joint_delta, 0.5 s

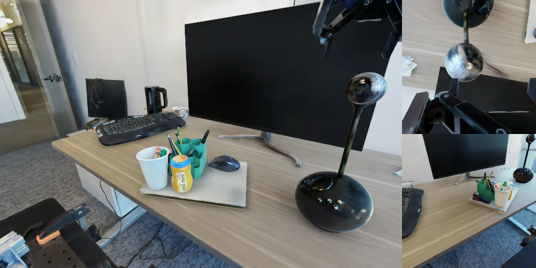R joints -30 31 4 -76 16 123 -50, 727 -295 371, 37 13 -92, -30 95 2, 86. Camera 258 -328 383, 70 61 -37, 64 -77 -3

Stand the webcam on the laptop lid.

R486526501528513517483501
